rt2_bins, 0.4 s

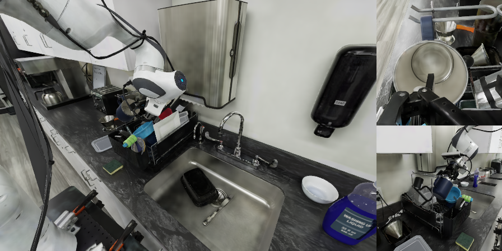R 540 130 291, 9 86 -51, 99 -14 -5, 80. Camera 67 -469 605, 72 46 -52, 53 -85 -3

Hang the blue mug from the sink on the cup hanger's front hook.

0 118 93 158 128 128 127 0
